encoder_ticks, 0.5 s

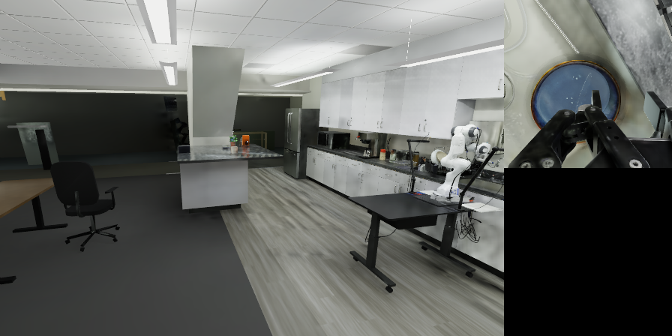R joints 13 -6 -3 -138 8 120 -53, 414 99 122, -21 9 -97, -81 54 23, 47. Camera -2662 -2000 789, 24 95 -21, 97 -24 0
2200,1977,2009,483,2135,3414,1450,47

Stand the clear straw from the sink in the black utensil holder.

2198,2146,1996,556,2037,3456,1205,35
